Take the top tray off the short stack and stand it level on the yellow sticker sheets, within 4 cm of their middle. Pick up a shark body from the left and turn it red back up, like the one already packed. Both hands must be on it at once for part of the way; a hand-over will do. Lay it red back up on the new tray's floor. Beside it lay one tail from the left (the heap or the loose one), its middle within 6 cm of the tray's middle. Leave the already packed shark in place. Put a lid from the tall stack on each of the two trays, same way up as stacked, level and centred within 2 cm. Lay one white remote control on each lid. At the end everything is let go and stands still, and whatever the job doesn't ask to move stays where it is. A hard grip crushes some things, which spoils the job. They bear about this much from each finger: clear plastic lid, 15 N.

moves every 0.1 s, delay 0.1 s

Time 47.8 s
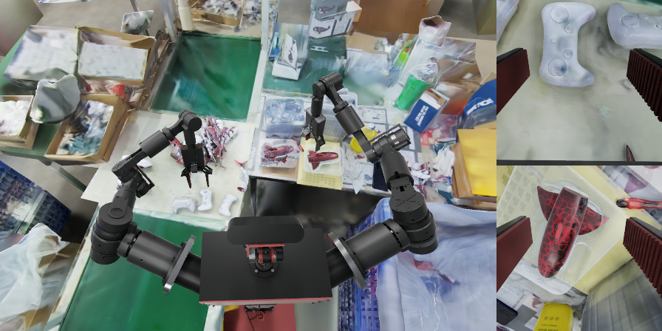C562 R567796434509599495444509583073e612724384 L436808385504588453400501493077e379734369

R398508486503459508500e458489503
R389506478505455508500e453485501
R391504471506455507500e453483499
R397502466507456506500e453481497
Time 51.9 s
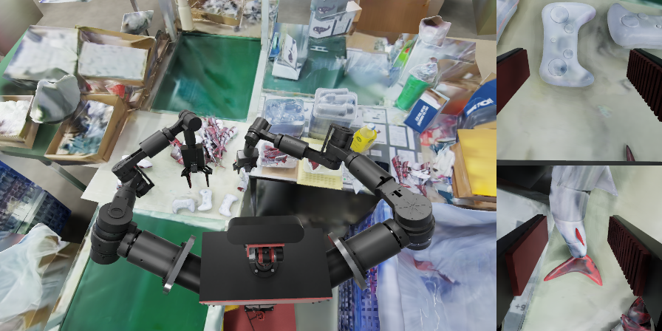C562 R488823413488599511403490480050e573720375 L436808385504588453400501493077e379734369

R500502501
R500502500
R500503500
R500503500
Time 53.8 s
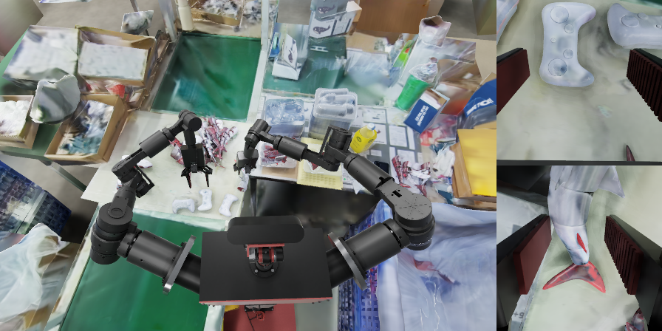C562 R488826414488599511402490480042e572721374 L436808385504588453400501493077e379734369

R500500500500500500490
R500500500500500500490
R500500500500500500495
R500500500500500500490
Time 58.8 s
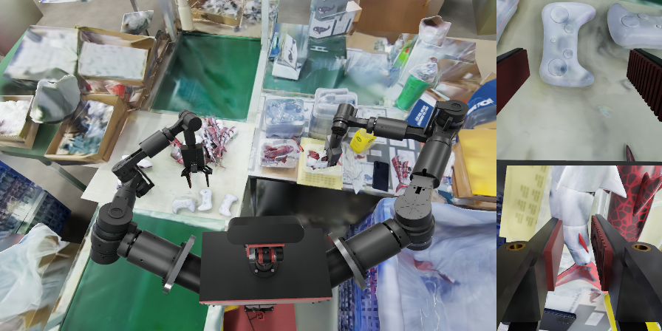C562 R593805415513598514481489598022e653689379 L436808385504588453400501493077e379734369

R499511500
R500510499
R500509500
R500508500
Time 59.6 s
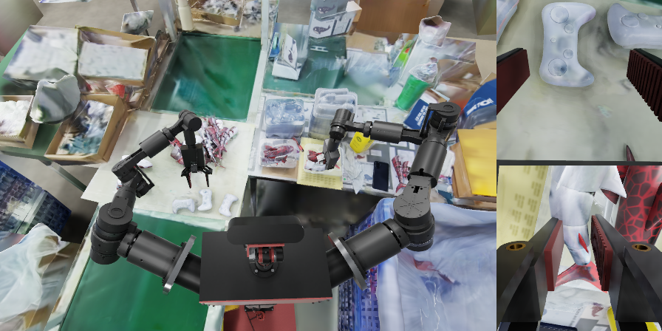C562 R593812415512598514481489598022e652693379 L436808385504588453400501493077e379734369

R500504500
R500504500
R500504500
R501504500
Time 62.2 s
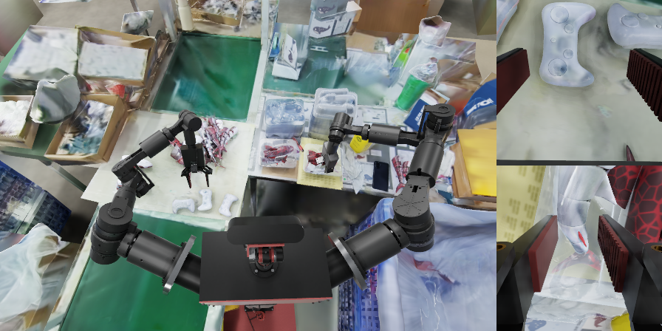C562 R593818415512598514481489598034e651695380 L436808385504588453400501493077e379734369

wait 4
R500486500
R500471500
R500457504
R500450507500501501500
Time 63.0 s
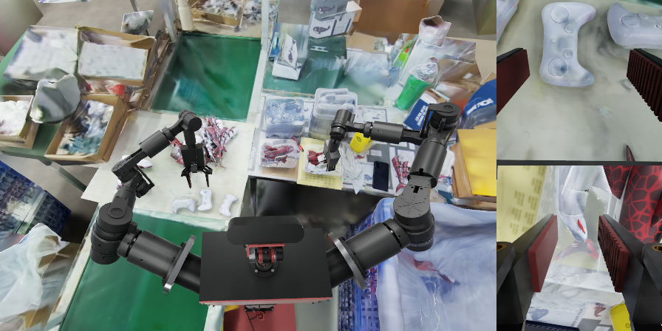C562 R594808415513598513482490598034e653691379 L436808385504588453400501493077e379734369

R500451518500502503500
R500454527499503504500
R501455531499505505500
R500455531499505506500
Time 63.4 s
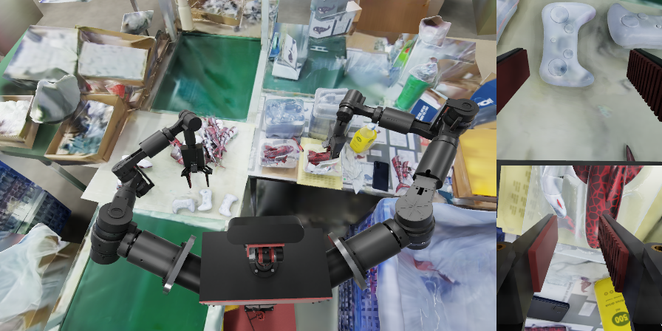C562 R593789423509599511485491598034e654683378 L436808385504588453400501493077e379734369

R501456530499504505500
R501456530499504505500
R500461527499504505500
R500467523499504504500
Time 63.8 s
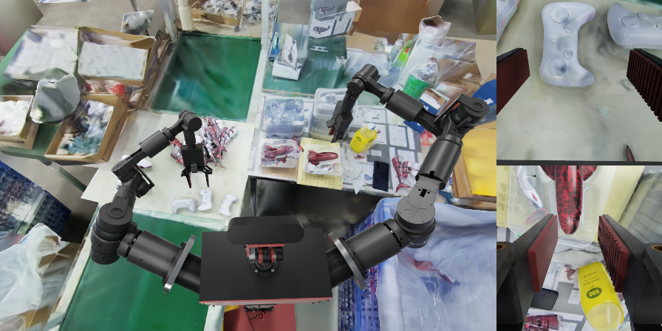C562 R594772435502600509491492599034e654679378 L436808385504588453400501493077e379734369

R499482512499502502500
R498495504
hold
hold
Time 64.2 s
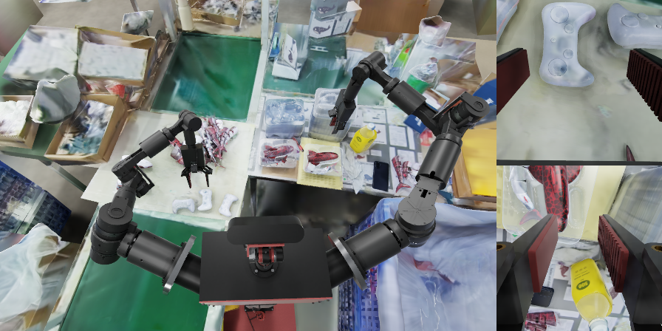C562 R593767439501600508493492599034e651678379 L436808385504588453400501493077e379734369

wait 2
R499495510502500500500e498501502
R495484535507499500500e490504507
R493470562512498501500e480508513
R494461576514498501500e471512517
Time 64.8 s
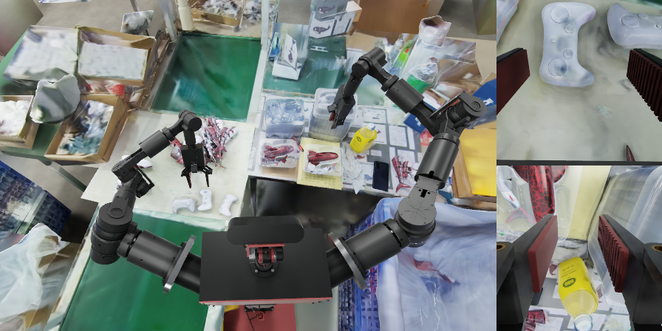C562 R592760452500599517490483598034e646680381 L436808385504588453400501493077e379734369

R497460578512501501500e464514519
R503471563507503502500e460514518
R506485545503503502500e462514515
R506499526499502502500e467512512
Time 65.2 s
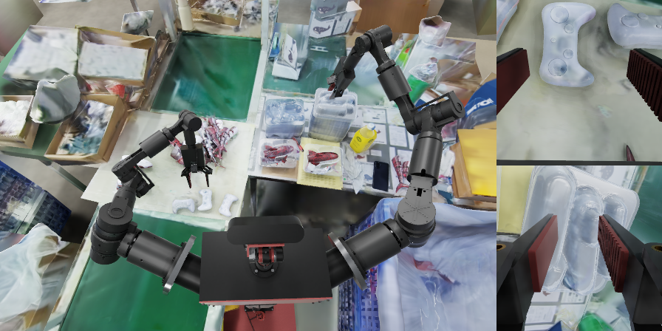C562 R593747480499596529491471595034e633685387 L436808385504588453400501493077e379734369

R504509511496502502500e472509509
R501510503496502501500e481505505
R500505500e492501502
hold
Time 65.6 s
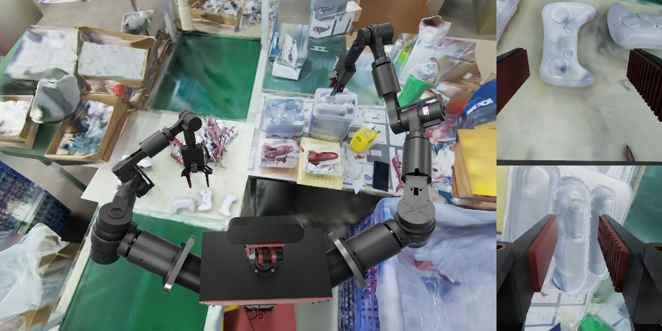C562 R594751482499597525493475597034e625688390 L436808385504588453400501493077e379734369

hold
hold
hold
R500503501500500501492 L503505498500500500487
R501506503500500501492 L506509495500500500487
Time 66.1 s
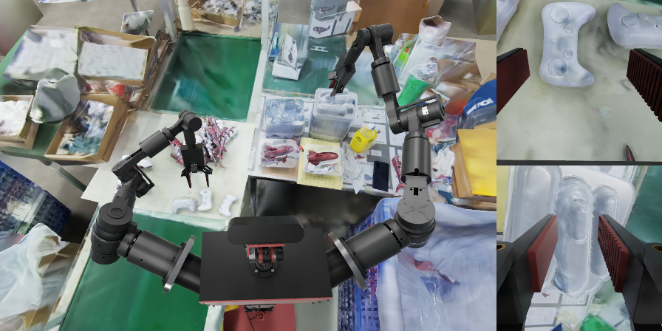C562 R594751482498597525493475597033e624688390 L437809385504588453400501493075e380734369

R502506504500501500494 L507511494499501501489
R502507503 L507512494
R501504502 L504508496
R501504501 L504507496
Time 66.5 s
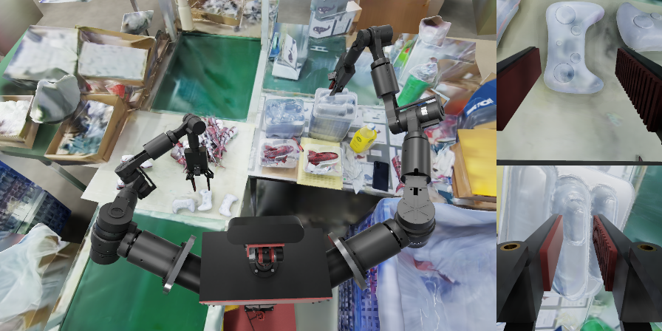C562 R595753484498597525494475597025e624689390 L439813382503588453400500494061e382736369

R500505501 L505510494
R500506502 L506511494
R500505502 L506510494500501500500
R501505501 L505509495
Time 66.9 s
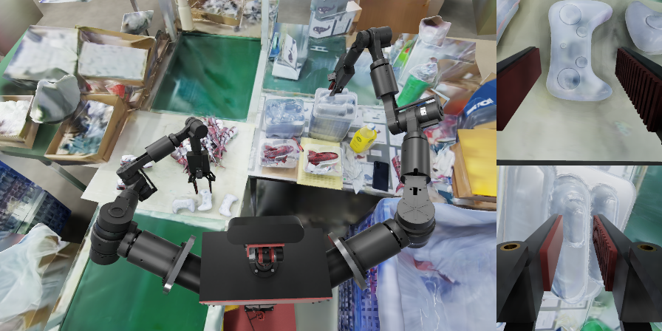C562 R595755484498597525494475597025e624689390 L441817380503588453400500494061e383738368

R500504501 L504508496
R500502501 L502505497
R500503501 L501505497
R500505501 L501507497
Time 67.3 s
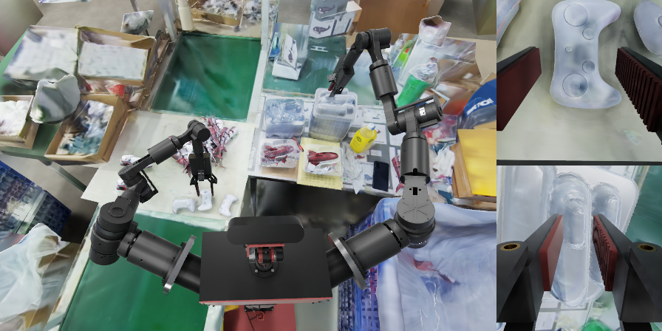C562 R595756485498597525494475597025e623690390 L443819379503588453400500495061e384739367

R500505501 L501507496
R500505501 L501506496
R500504501 L501505497
R500504501 L501505497
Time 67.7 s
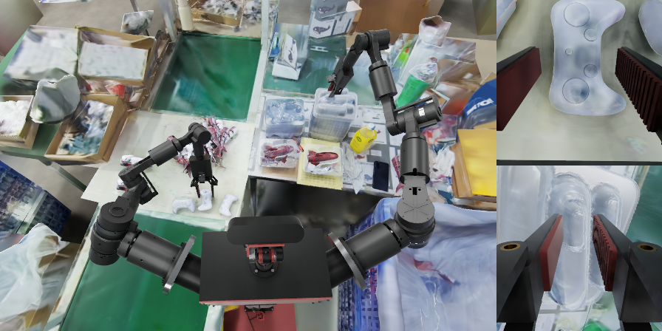C562 R595758485498597525494475597025e623690390 L443822378502588453400500495061e384740366

R500503501 L501504498
R500503501 L500504498
R500503501 L500504498
R500502500 L500503498
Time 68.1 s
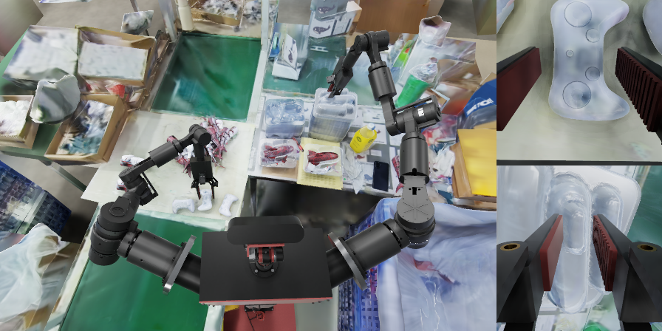C562 R595759485498597525494475597025e623691390 L443824377502588453400500494061e384741366

R500502500 L500503498
R500502501 L500503499
R500502501 L500502499
L500502499
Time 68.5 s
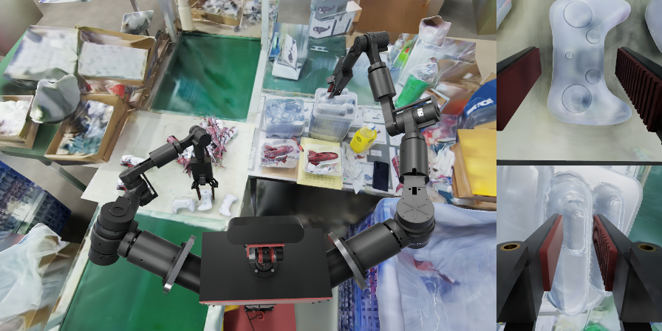C562 R595760486498597525494475597025e623691390 L443825376502588453400500494061e383741365

R500502500 L500502499
R500502500 L500503498
R500502501 L500503498
L500502499
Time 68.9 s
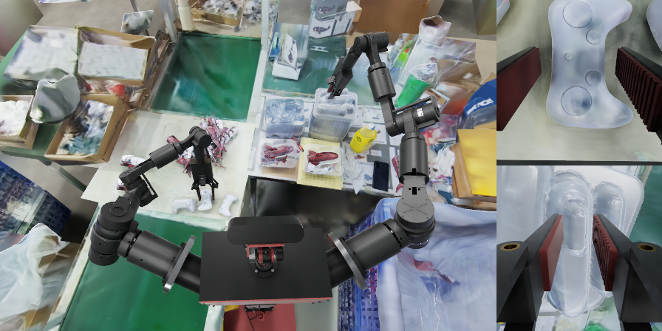C562 R595761486498597525494475597025e623692390 L443826376502588453400500494061e383742365

R499502500 L500502499
L500502499
R500502500 L500502499
R500502501 L500503499
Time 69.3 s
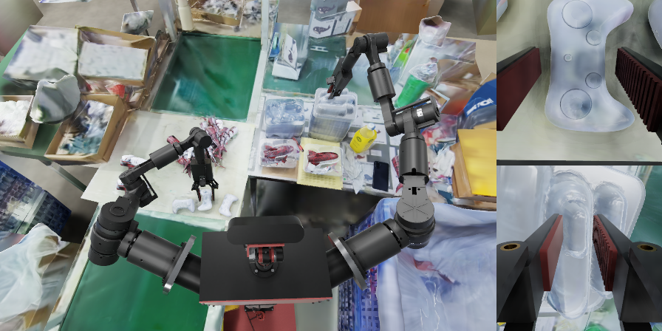C562 R595762486498597525494475597025e623692390 L443826376502588453400500494061e383742364

L500502499
hold
hold
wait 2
R500500500500500500489 L500500500500501500481
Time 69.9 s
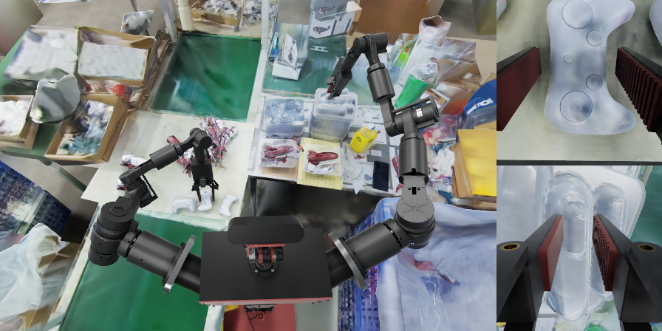C562 R595762486498597525494475597025e623692390 L443827375502588453400500494061e383742364

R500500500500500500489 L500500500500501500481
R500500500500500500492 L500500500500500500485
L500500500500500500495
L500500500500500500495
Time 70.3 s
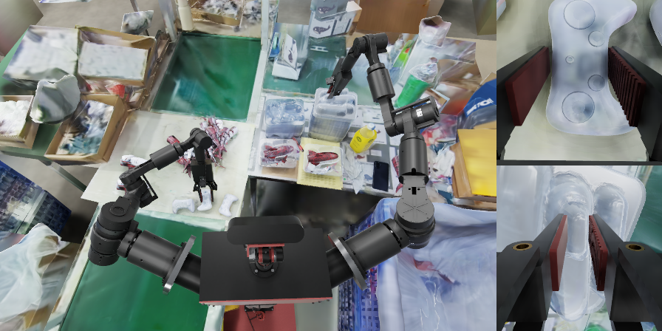C562 R595762486498597525494475597018e622691390 L443827375502588452400500495048e383742365

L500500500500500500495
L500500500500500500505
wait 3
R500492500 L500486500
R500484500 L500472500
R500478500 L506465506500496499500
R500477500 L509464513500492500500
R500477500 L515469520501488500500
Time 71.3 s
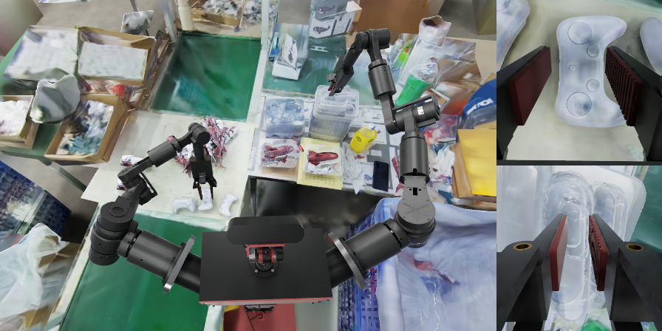C562 R595755486498597525494475597018e621688390 L445815377505588452401499489041e383739367

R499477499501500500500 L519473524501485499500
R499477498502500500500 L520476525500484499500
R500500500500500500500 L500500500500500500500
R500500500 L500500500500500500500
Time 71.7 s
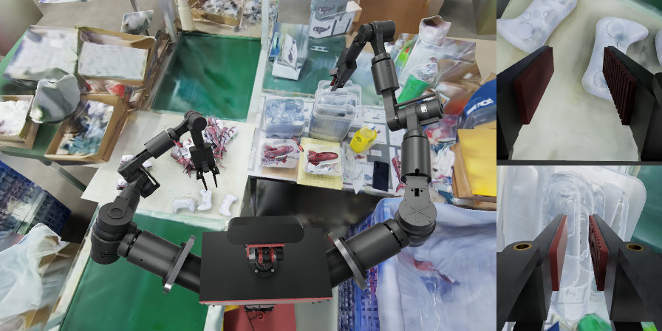C562 R594748486498597526494474596018e621684390 L450807384512588455403500475041e384735370

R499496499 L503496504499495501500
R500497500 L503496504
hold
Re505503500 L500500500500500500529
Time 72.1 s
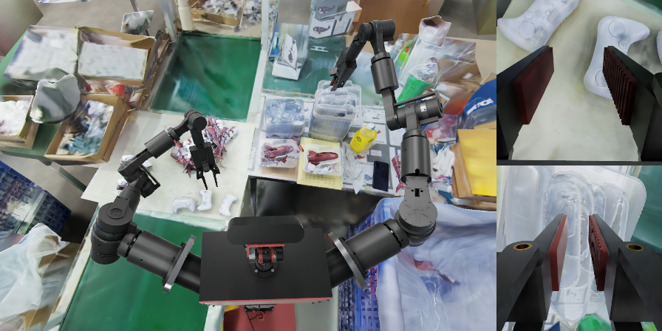C562 R595748485498597525494475597018e620684390 L451806385513588454404500472041e384735370

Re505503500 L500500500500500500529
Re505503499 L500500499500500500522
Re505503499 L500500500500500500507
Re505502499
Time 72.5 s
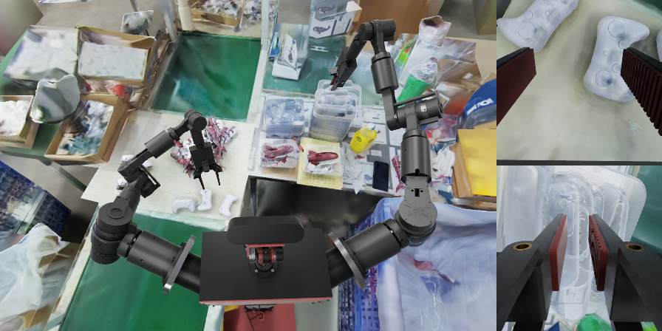C562 R595748485498597525494475597018e620684390 L451806385513588454404499472069e384735370

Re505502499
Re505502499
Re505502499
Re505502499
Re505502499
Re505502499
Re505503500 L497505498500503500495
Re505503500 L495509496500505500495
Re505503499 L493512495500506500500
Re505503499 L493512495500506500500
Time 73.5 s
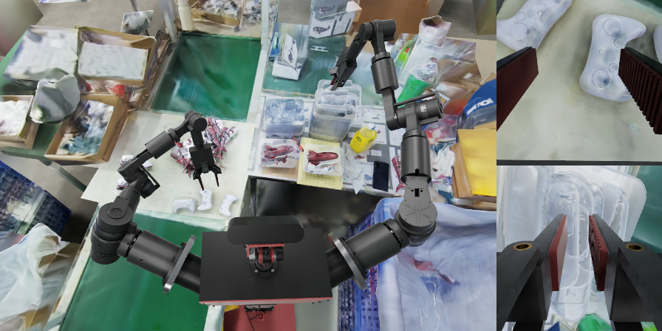C562 R595748486498597525494475597018e620684390 L449809383510588454403500478064e384736369

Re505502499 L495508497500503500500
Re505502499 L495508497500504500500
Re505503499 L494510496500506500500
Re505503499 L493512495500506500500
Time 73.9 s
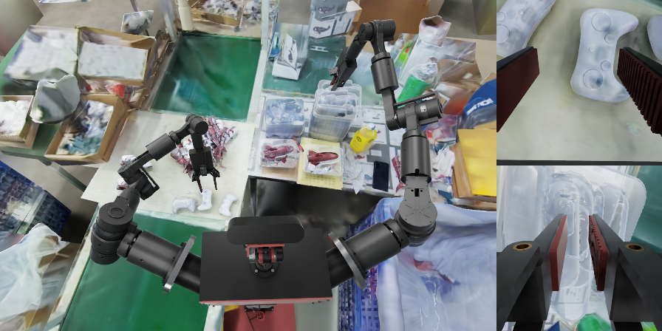C562 R595748486498597525494475597018e620684390 L447813382507588453401500485064e384737369

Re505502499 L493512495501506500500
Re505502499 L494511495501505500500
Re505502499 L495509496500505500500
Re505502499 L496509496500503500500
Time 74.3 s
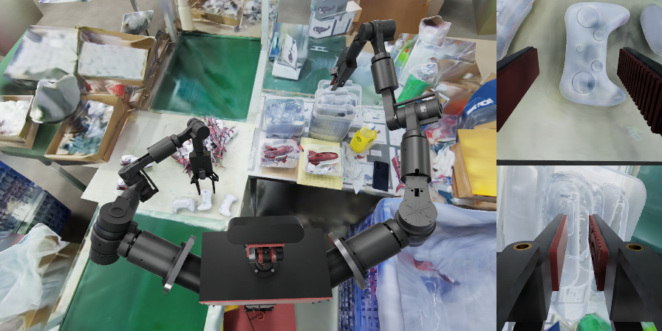C562 R595748485498597525494475597018e620684390 L444817380504588453400500493064e384738367

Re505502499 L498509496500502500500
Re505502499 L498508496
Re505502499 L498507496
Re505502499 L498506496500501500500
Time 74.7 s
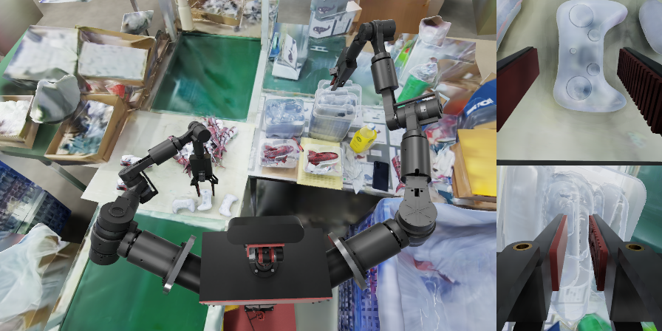C562 R595748485498597525494475597018e620684390 L443820378503588453400500494064e383740366

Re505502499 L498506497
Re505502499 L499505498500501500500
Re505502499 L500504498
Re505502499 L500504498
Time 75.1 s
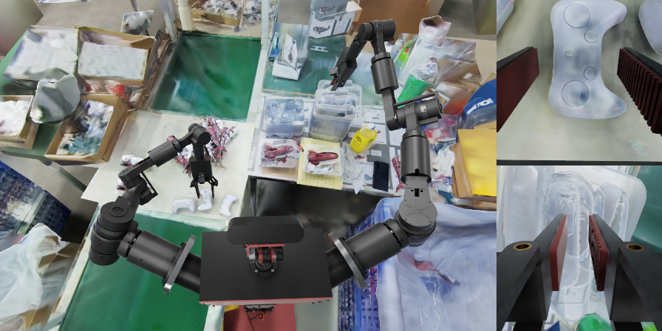C562 R595748485498597525494475597018e620684390 L443822377502588453400500496064e383740366

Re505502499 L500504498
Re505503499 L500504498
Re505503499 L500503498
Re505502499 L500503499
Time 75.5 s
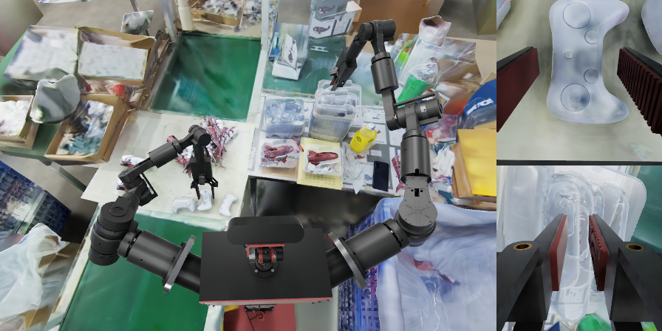C562 R595748485498597525494475597018e620684390 L443824377502588453400500495064e383741365

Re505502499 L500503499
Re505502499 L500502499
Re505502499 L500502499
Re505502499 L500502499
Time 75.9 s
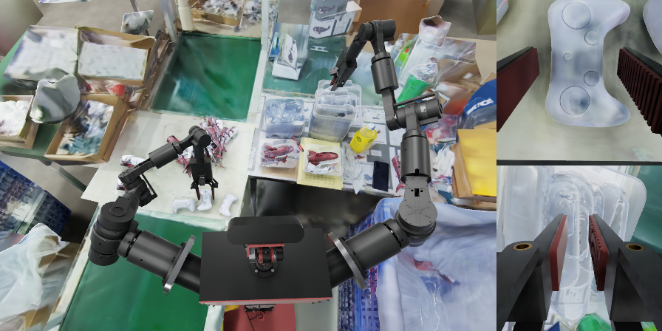C562 R595748485498597525494475597018e620684390 L443825376502588453400500496064e383742365

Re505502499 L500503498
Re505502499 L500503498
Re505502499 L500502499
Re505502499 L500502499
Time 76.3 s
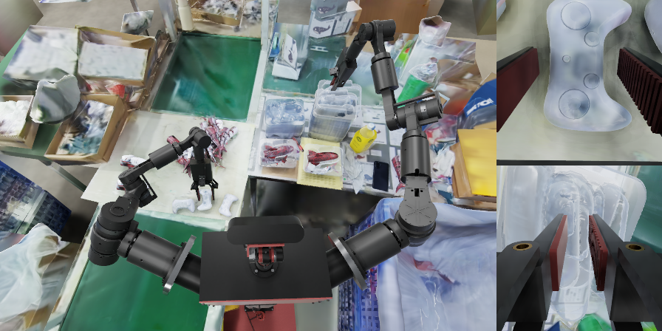C562 R595748485498597525494475597018e620684390 L443826376502588453400500496064e383742364

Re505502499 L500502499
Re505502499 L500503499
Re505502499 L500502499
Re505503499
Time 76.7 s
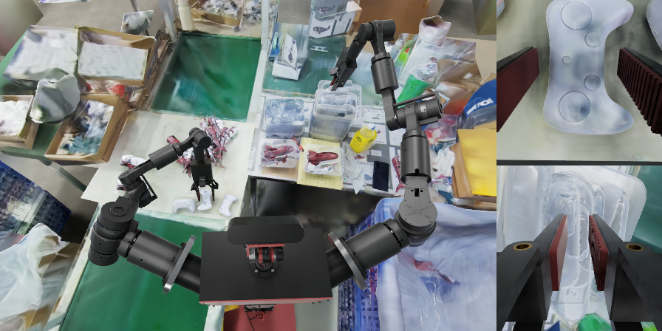C562 R595748485498597525494475597018e620684390 L443827375502588453400500496064e383742364

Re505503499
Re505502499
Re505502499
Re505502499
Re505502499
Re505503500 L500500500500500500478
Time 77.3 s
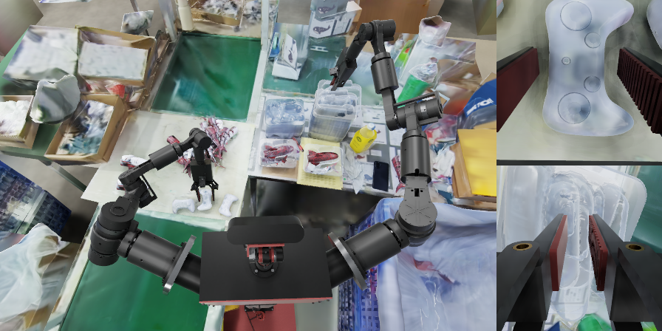C562 R595748485498597525494475597018e620684390 L443827375502588453400500496064e383742364

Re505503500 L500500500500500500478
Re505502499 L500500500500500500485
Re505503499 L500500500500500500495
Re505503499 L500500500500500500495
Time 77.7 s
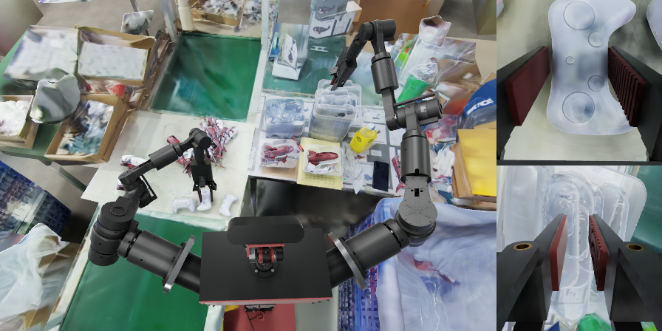C562 R595748486498597525494475597018e620684390 L443827375502588453400500496048e383742364

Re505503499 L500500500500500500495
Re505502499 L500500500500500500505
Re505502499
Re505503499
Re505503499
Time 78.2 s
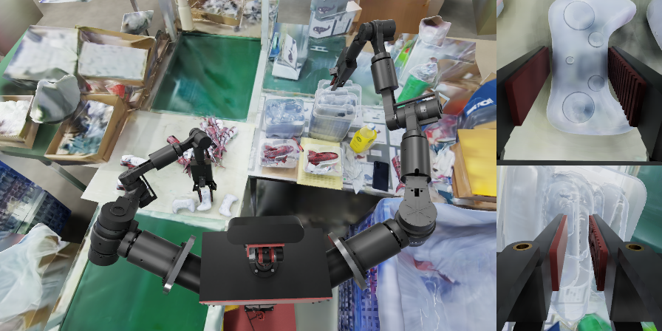C562 R595748486498597525494475597018e620684390 L443827375502588453400500496048e383742364

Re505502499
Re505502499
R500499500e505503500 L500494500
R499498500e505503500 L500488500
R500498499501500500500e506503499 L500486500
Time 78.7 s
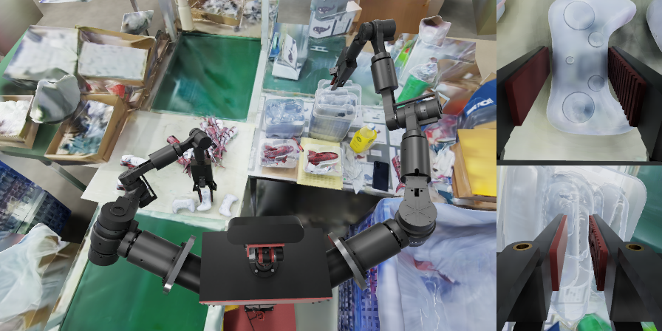C562 R595747485498597525494475597018e620684390 L443825375502588453400500496048e382742364

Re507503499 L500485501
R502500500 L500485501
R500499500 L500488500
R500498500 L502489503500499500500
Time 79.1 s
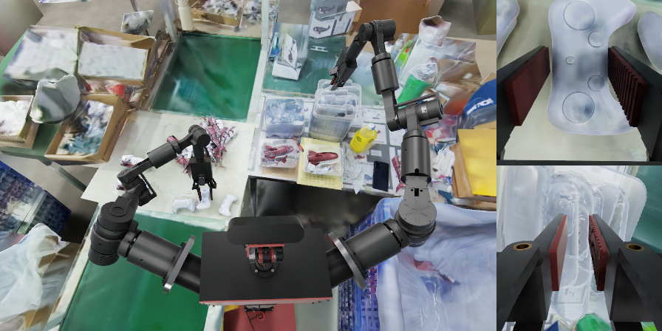C562 R595747485498597526494474596018e621685390 L443819375502588453400500496048e382740365

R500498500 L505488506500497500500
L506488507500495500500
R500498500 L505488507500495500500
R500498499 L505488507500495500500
